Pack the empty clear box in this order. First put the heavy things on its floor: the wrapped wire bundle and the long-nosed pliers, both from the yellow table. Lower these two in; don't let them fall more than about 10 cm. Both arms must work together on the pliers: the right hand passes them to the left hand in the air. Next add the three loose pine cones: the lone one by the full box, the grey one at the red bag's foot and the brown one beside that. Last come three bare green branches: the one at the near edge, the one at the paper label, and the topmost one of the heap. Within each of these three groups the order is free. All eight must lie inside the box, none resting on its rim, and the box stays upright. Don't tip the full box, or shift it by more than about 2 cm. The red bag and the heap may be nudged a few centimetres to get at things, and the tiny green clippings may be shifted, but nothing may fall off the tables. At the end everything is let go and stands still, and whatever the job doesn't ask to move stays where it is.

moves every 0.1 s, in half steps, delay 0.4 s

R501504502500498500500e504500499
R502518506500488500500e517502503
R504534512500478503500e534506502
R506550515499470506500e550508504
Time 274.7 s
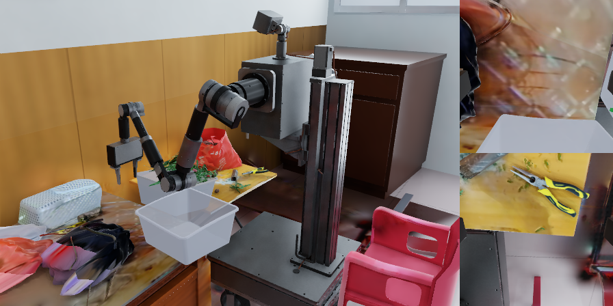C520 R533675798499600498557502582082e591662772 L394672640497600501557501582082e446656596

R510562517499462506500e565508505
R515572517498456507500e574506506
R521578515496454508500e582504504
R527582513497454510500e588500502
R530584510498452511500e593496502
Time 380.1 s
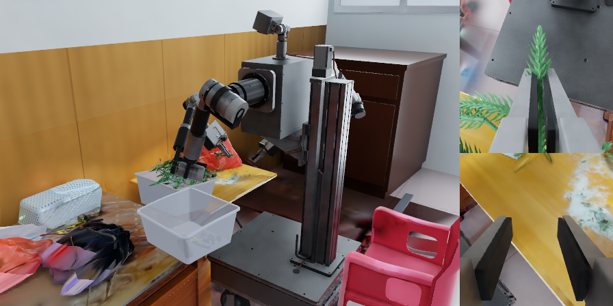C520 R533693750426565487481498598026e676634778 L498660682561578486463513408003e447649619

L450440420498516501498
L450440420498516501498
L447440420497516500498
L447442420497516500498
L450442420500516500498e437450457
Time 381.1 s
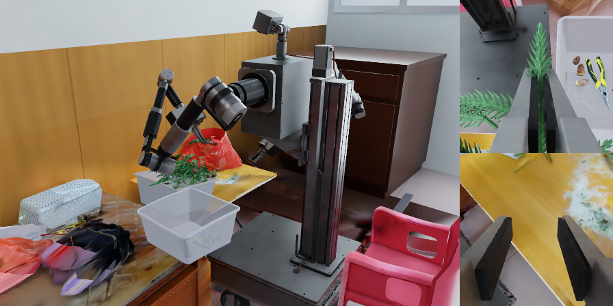C520 R533693750426565487481498598026e676634778 L473629640555575464437510423002e419628601

L440448418493510508498e455360401
L459456436497510502498
L478476466
L494494492
hold
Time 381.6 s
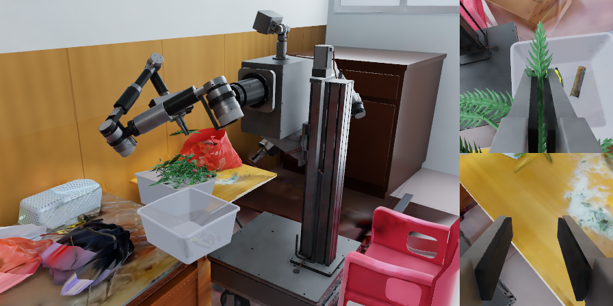C520 R533693750426565487481498598026e676634778 L460614619549574455426509434003e400597578

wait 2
L501508504500498500498e500502497
L503530510502494496498e503516488
L506562518501488492498e508536477
L508594524500484490498e514552468
L509622523502482489498e519562459
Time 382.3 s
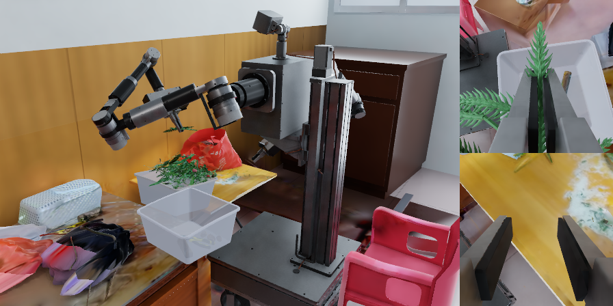C520 R533693750426565487481498598026e676634778 L457611615548574453424508435003e399591571

L511646512503482490498e527566448
L512668499501482494498e534568441
L514682482500486497498e539566437
L519688459500490500498e543560434
L524684438500496503498e545552433
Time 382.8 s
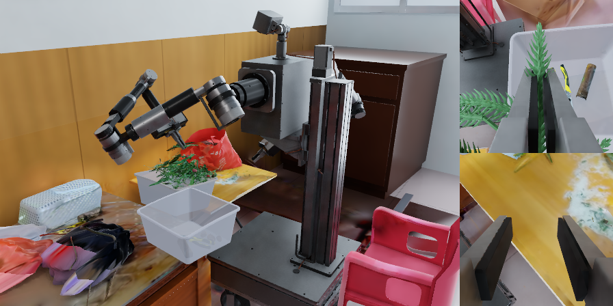C520 R533693750426565487481498598026e676634778 L459638621560572464435517426003e403602563

L530674422501502504498e545544435
L532656412501506504498e542534439
L533630409500508503498e538524447
L532604418501510502498e533518456
L526574434501508502498e525512467
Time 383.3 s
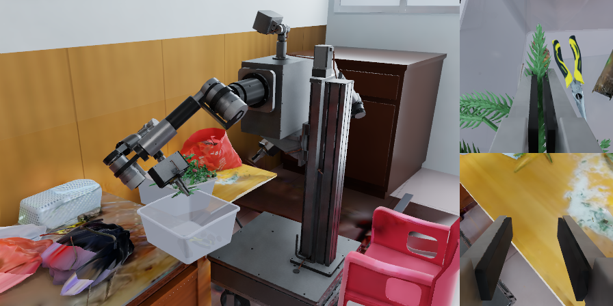C520 R533693750426565487482498598026e676634778 L463687612560574471440518422002e413616547

L518540457500506500498e514506482
L507514483e504502495
L502502496
hold
hold
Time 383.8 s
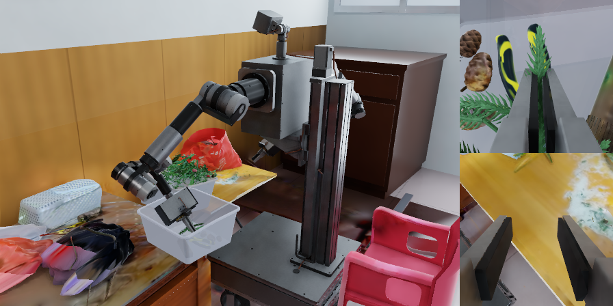C520 R533693750426565487481498598026e676634778 L469711594556576467434517427002e420621537

hold
hold
L500500500500500500522
L500500500500500500522
L500500500500500500508
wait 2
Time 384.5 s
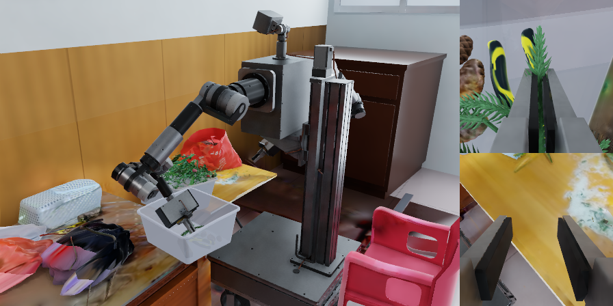C520 R533693750426565487482498598026e676634778 L469712593556576467434517427016e420621536

hold
L484476512498500501500
L468452521497500502500
L452430533498498504500e498504511
L444416538496498505500e501512514
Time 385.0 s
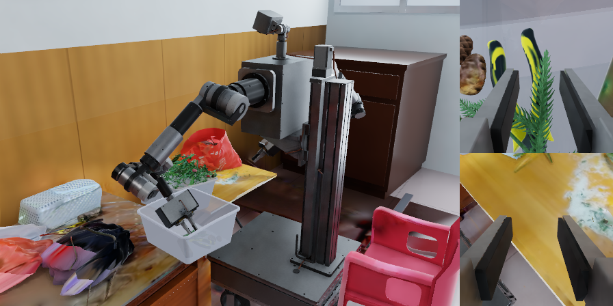C520 R533693750426565487481498598026e676634778 L469711593556576466434517427023e420621537

L443412544498500504500
L443412544498500504500
L446412549498498507500
L454410553498498507500e479500550
L479416567498496504500e484512563
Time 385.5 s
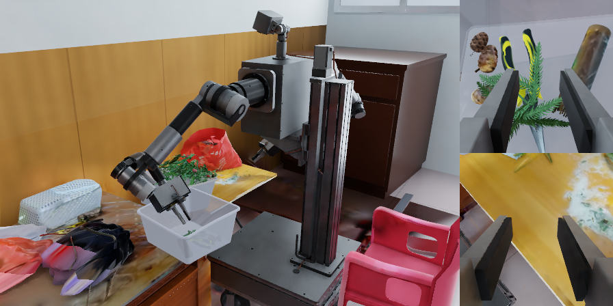C520 R533693750426565487481498598026e676634778 L458693600554576463434512426023e418621541

L507424581500492503500
L526432587499490506500
L536438587499490506500
L542440588500492503500
L542440588500492503500
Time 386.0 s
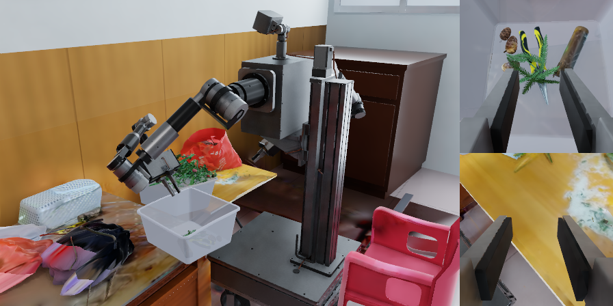C520 R533693750426565487481498598026e676634778 L450670615553577464437507423023e412620555

L541440587500490503500e500508599
L542440585500490503500e506506600
L545440589500490503500
L542440588500490503500
L542440585500492503500
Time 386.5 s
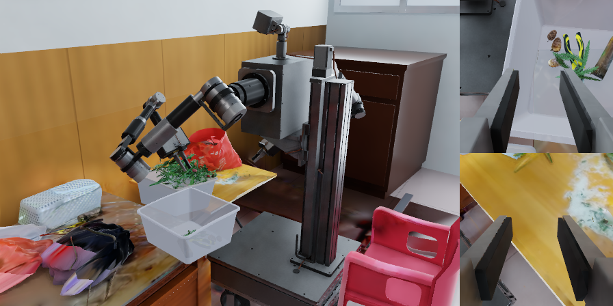C520 R533693750426565487481498598026e676634778 L461655638553578467445502417024e409620579

L544440587501492504500
L544438587499490506500e524482604
L542438585498490504500e530482602
L541446577501492502500
L534454567500492503500
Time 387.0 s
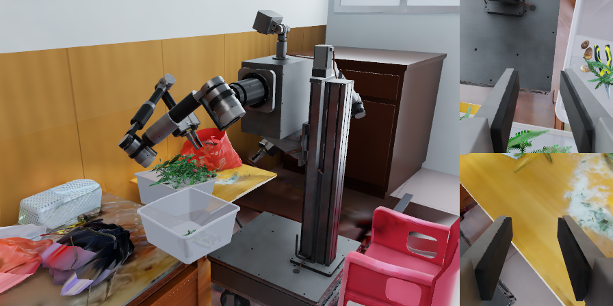C520 R533693750426565487481498598026e676634778 L472639661554579472453500411024e411616604

L519474536
L504492509e509506513
Le508512504
hold
hold
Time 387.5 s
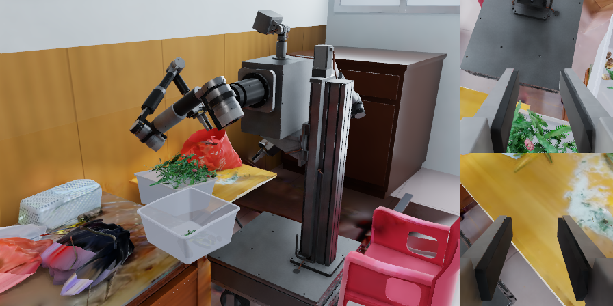C520 R533693750426565487481498598026e676634778 L481627678554580475461497408024e415611624

hold
R491508504e494508499
R466528515498504501500e473534493
R430554526497508500500e439566488
R393570523496506498500e399592484
R361574512496502498500e367602483
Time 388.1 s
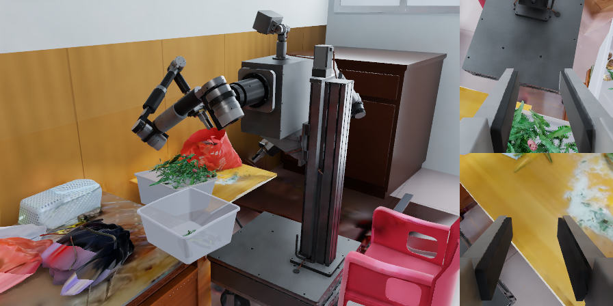C520 R531695751425566487482498598026e670639778 L481627678554580474460497408024e416611625

R338572494496498498500e339596486
R322560476496494498500e317580490
R319542461500488497500e308560491
R329524452503484498500e315536491
R352510449505484496500e336516493
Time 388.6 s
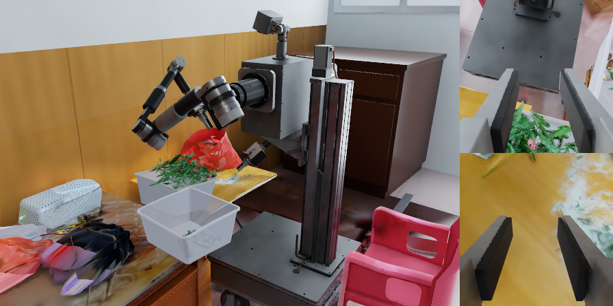C520 R504713754427567488485502599026e647654775 L481627678554580474460497408024e416611625

R388500458505488496500e375502495
R432494475504492499500e426498497
R475496489e472498498
R495500496
hold
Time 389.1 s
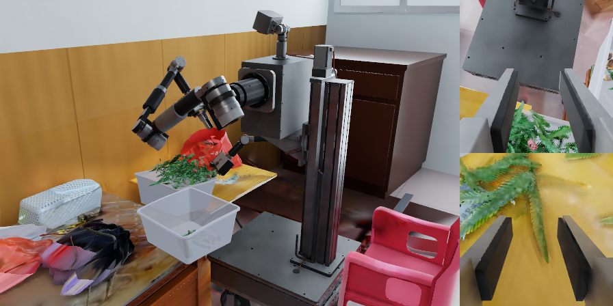C520 R464720743432570481474500596026e608665773 L481627678554580474460497408024e416611625

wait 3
R502512506
R503522510498498501500
R503520508
R502522506
R501526502
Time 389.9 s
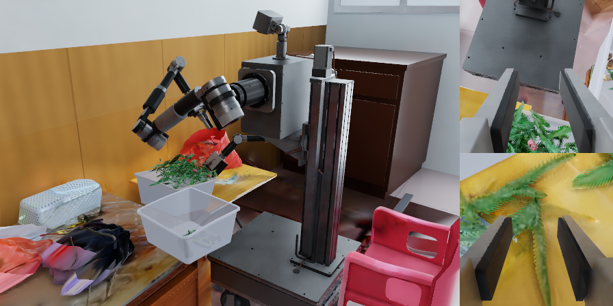C520 R461721742432570480471500596026e600665773 L481627678554580474460497408024e416611625

R502520499
R500520500
R500526500
R500520500
R500506500500500500474
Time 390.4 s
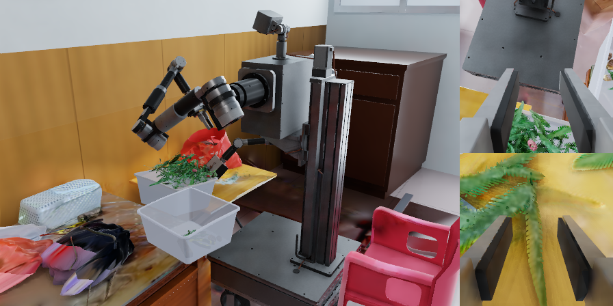C520 R461727744432570480471500596026e601665773 L481627678554580474460497408024e416611625

R500500500500500500474
hold
hold
hold
hold
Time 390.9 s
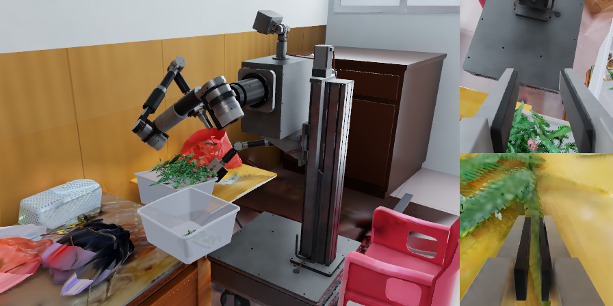C520 R461730744432570480471500596003e600665772 L481627678554580474460497408024e416611625

hold
R500480500
R502458499
R524446510
R547446517
R562452524
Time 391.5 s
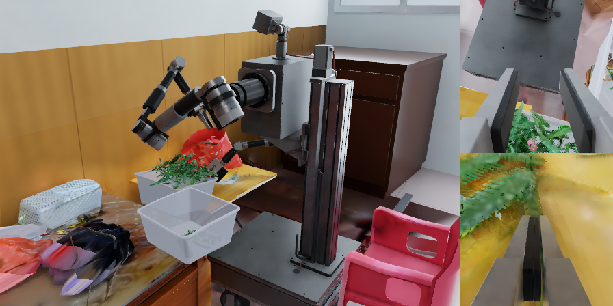C520 R462728743432571479471500596000e602665773 L481627678554580474460497408024e416611625

R566454523
R558462522
R549470519
R525484511
R508496504
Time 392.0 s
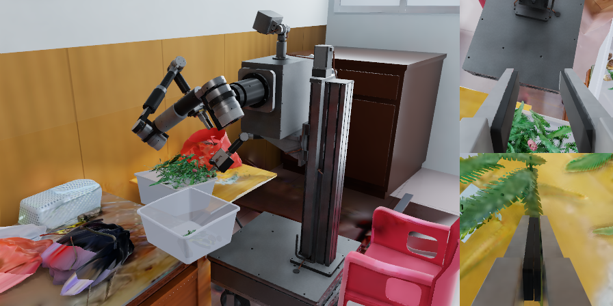C520 R473714747432570479471500596000e611663778 L481627678554580474460497408024e416611625

hold
hold
hold
R507494502500496500500e502496506
R526478506500484497500e511488522
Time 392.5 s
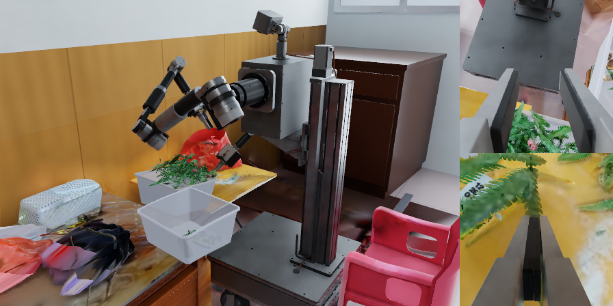C520 R479710749432570480471499596000e619661782 L481627678554580474460497408024e416611625

R549456509502468496500e520476537
R562434507502458499500e527468547
R567424503501456502500e530466548
R560428501500460507500e527468540
R538450502500474507500e519478526
R517482503501490502500e505490511
R503496500
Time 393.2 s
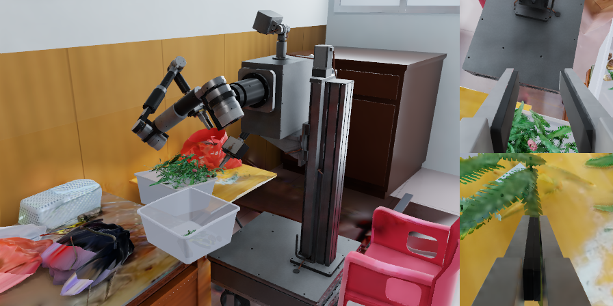C520 R493698748443571460443500582000e623656789 L481627678554580474460497408024e416611625

hold
hold
hold
L504504509500500497500e504504505
L513518538501496494500e515508517
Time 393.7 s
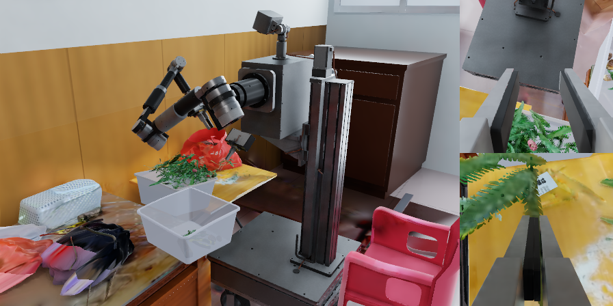C520 R497691749445570454434498575000e626653793 L481627678554580474460497408024e417611626

L524538574499492491500e526512533
L535558603497488490500e540514548
L541578621499486491500e550518555
L543598627500486493500e559518561
L545614623499486496500e565518562
L541624611498488501500e569514561
L535624593499492506500e570510558
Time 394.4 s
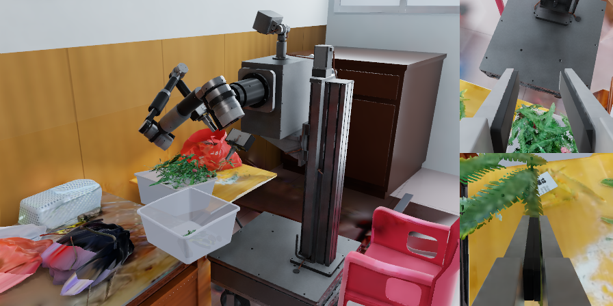C520 R497691749445570454434498575000e626653793 L487638700562576480469500405024e425614635

L530616575501494509500e564506550
L523602555501496509500e557504540
L514578537501498509500e544502530
L509544519499500506500e527500520
L505516506e511498509
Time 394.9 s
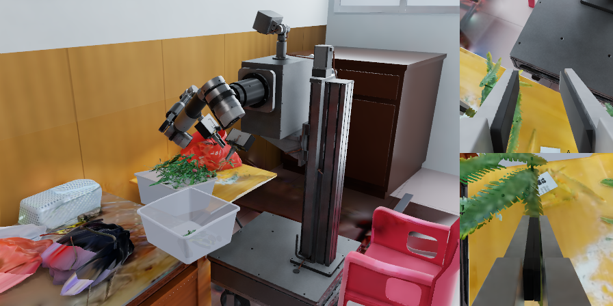C520 R497691749445570454434498575000e626653793 L497670728562577487479501402024e440617649

hold
hold
hold
hold
R499482506
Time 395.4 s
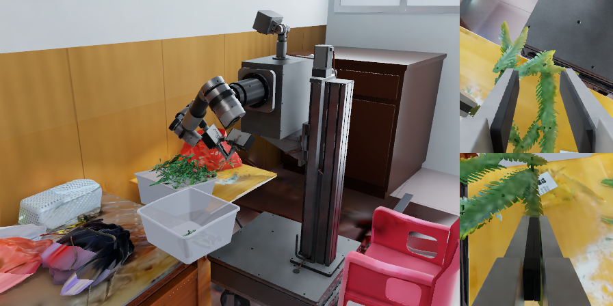C520 R497691749445570454434498575000e625653794 L499681733559580487480500402024e448617654

R495464511499498498500
R494456512
R496456508500498500500
R498458504
R497458502
R498474501
R500492500
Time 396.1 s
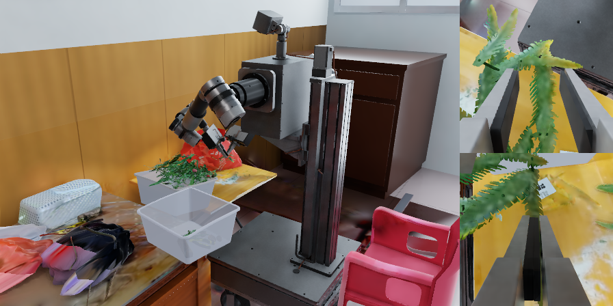C520 R497684750447570452432499574000e623651796 L499681733559580487480500402024e448617654

hold
hold
L500498500500500500476
L500498500500500500476
L500500500500500500495e510516497
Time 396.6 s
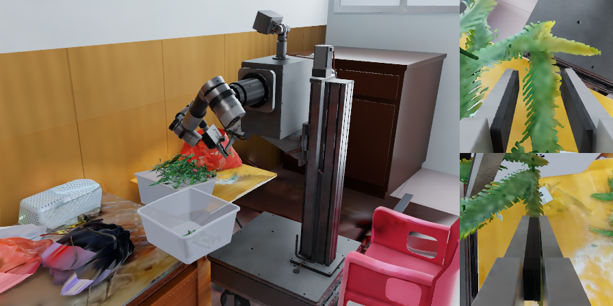C520 R497678750447570452432498574000e622650798 L499681733559580487480500402024e448618654

Le510516497
L503498500
hold
hold
hold
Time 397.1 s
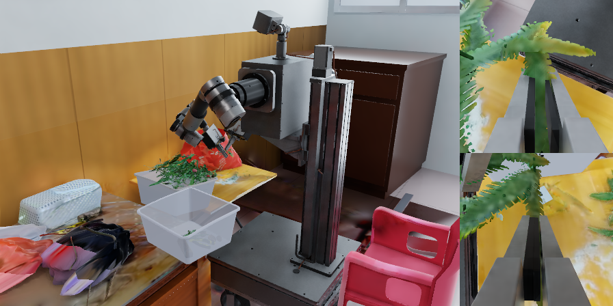C520 R497678751447570453432499574000e622650798 L498681733559580487479499402004e449619654

R498500501500500500524
R498500501500500500524
R500502500500500500508
hold
hold
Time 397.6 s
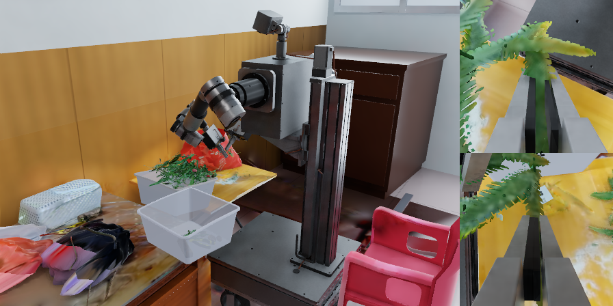C520 R497678750447570452432499574016e622650798 L498681733559580487479499402004e449619654

hold
R513472511
R524446522
R541426515
R556416499
R556432479
R552452462
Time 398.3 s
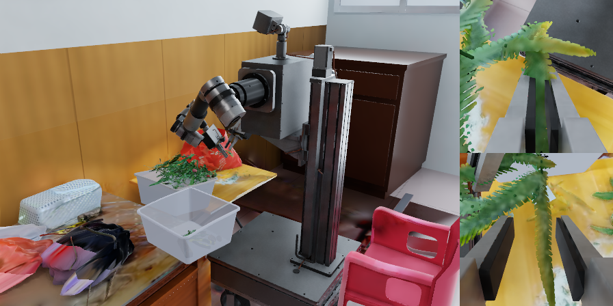C520 R500673752447570452432499573024e623648800 L498681733559580487479499402004e449619654

R530476476
R506494495
hold
hold
hold
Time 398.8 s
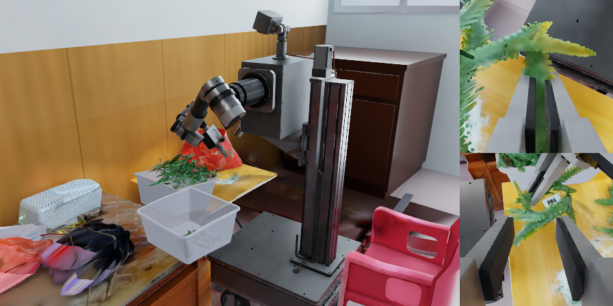C520 R512657747447570452432499573024e629643804 L498681733559580487479499402004e448620653

L501484474
L501468447500502500496
L494458423500506500496
L491448410499506498496e475552439
L487444408499506498496e482552441
L487442411499506498496
L476444409497510500496
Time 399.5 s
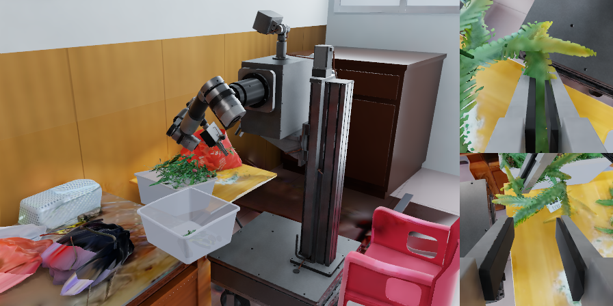C520 R512657747447570452432499573024e629643804 L499674724559580487478500403004e444624647

L470444411498512497496
L465442414498510497496e478514459
L463442415497510500496e483514463
L465444414499512498496
L462442414498512497496
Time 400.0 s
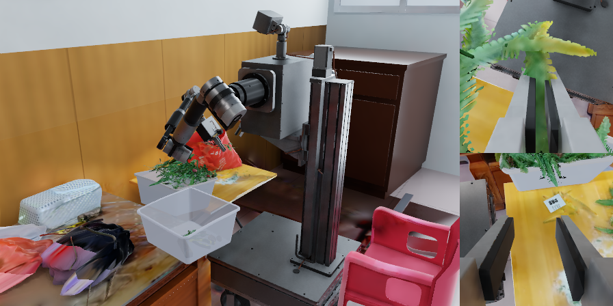C520 R512657747447570452432499573024e629643804 L494659699558578479469498405004e436631633

L460442415496512498496
L462442417497512500496
L462442417497512500496
L460442415497512500496
L460442415499512498496
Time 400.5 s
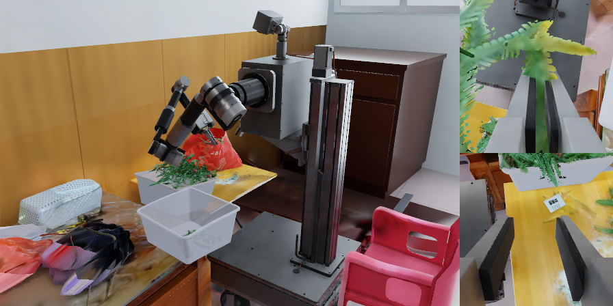C520 R512657747447570452432499573024e629643804 L485644675557576470458495409004e428631623

L460442415499512498496
L460442415497510500496
L460442415497510500496
L460442415496512498496
L460442415496512498496e452440438
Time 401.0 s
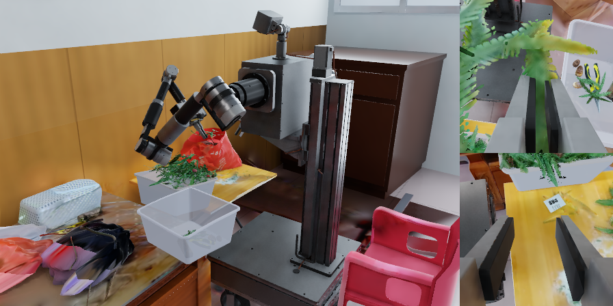C520 R512657747447570452432499573024e629643804 L475628652554574461447494415004e418624612

L460442415497512500496e453434433
L460442415497512500496
L462442414497510500496
L462442414497510500496
L466448426497510500496
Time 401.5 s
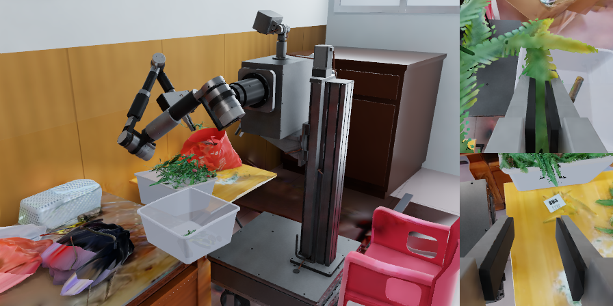C520 R512657747447570452432499573024e629643804 L465612629551572452438492422004e407612598

L471456437498508501496
L484476465
L494494492
hold
hold
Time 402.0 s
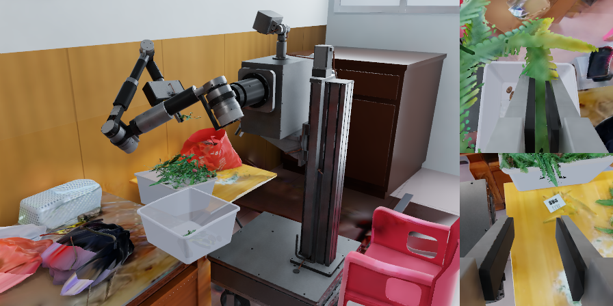C520 R512657747447570452432499573024e629643804 L456598608546570445430491429005e401600584

L501504502e502504499
L503514508500496497496e504510495
L505530514499492496496e505518489
L507546520496490495496e508528484
L508560524496488495496e510534480
L508576529498486494496e514542475
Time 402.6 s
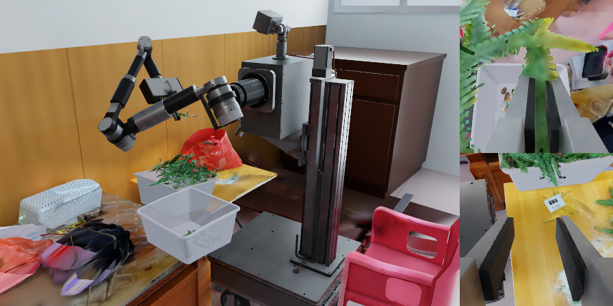C520 R512657747447570452432499573024e629643804 L455598607546571446430491429005e400599580

L507592527496484495496e516546468
L506606522495484496496e520548463
L507618517496484498496e523550461
L507630510497486500496e528552457
L504640499497490502496e530550456
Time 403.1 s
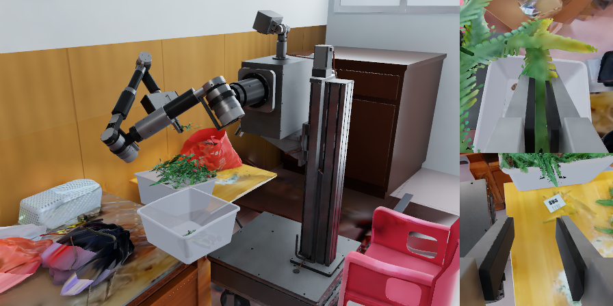C520 R512657747447570452432499573024e629643804 L457619615556567452440493420004e404609573

L505646486496494505496e533548454
L508648474498496507496e535546452
L509646461496500508496e535542450
L508642450497504510496e536536451
L511636440499508508496e536532451
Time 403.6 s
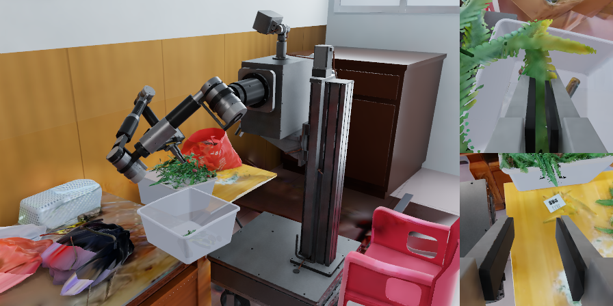C520 R512657747447570452432499573024e629643804 L457651617559568457449491415004e410620563

L513624433499512508496e536528454
L512612432496514508496e534524458
L512598432498514507496e532520462
L513584436499514506496e529514464
L512568442500514503496e525510470
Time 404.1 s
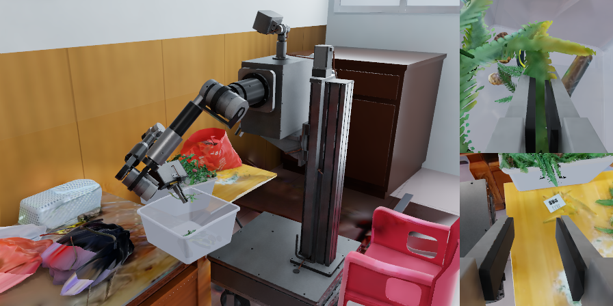C520 R512657747447570452432499573024e629643804 L459689605550573455446486417004e419629551

L512552452500514503496e520508476
L509536464500510503496e514506482
L506520478e509504491
L503508490e503502498
hold
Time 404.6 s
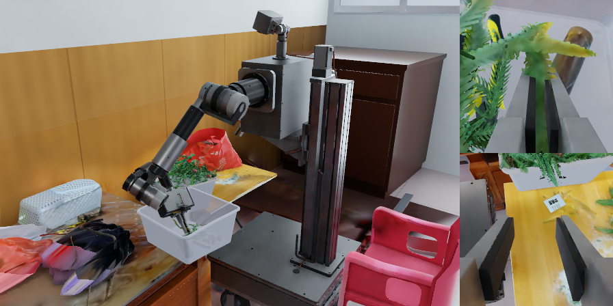C520 R512657747447570452432499573024e629643804 L461710590540576448436483425004e426633543

hold
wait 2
L500500500500502500522
L500500500500502500522
L500500500500500500508
hold
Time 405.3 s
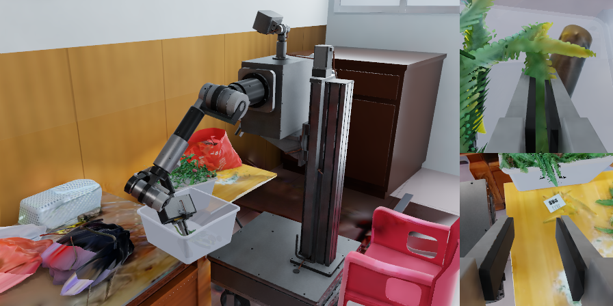C520 R512657747447570452432499573024e629643804 L462712587539576448435482426004e428634541

hold
hold
L489476515
L478452531502500499500
L466432549505500496500e498510524
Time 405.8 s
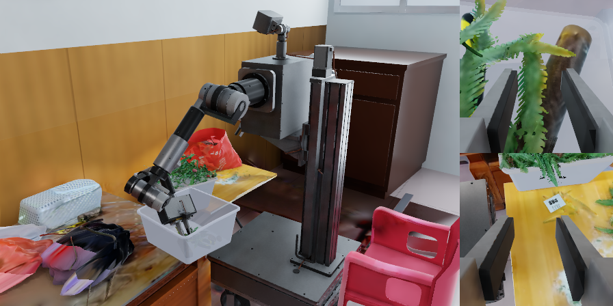C520 R512657747447570452432499573024e629643804 L462712587538576447434482427025e427634541

L461418555505500496500e496512532
L463414561508498497500
L459412562506500498500
L461414563506500498540
L467414566506498498540
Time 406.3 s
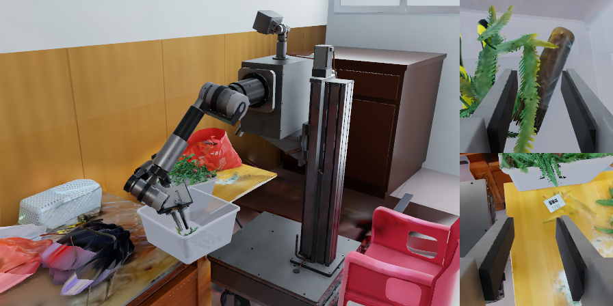C520 R512657747447570452432499573024e629643804 L455696596541575448434486427025e424634547

L487418574506494498519
L506424582506494498500
L525432586504492499500
L538438586506490501500
L542440585506490501500
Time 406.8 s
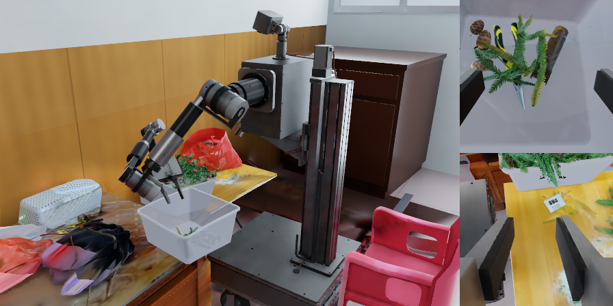C520 R512657747447570452432499573024e629643804 L449676611543576452435490425069e418632560

L542440585504490499500
L542440585504490499500e489480587
L544440587503490500500e490476589
L542442585504492502500
L544440584506492501500
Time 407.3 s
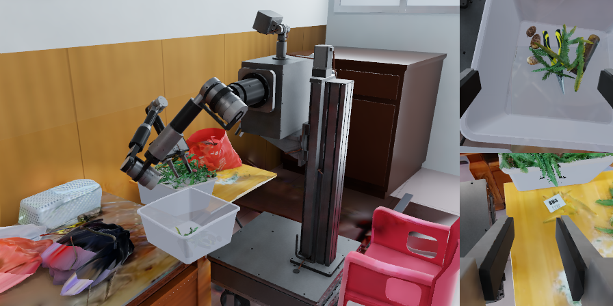C520 R512657747447570452432499573024e629643804 L458659634548578460443493418070e415630582

L544440584504490499500
L542440585503490500500
L544440584503490500500
L545440586504490499500
L540448575503492500500
